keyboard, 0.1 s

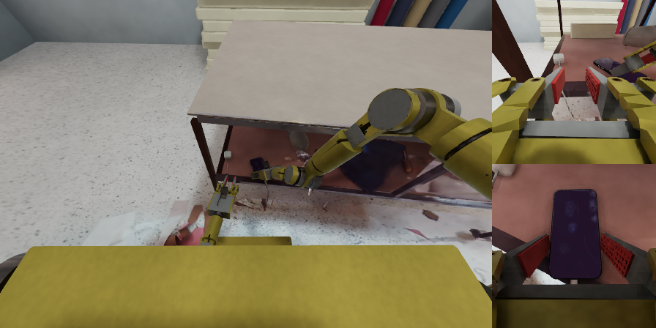R 83 756 466, -18 82 54, 95 0 32, 74. L -74 708 392, 16 31 94, 99 -1 -17, 32. Base. Camera 770, 0 83 56, 100 0 0

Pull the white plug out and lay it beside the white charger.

R> r6 s2 e2 x41 L> d3 f1 s1 e1 z2
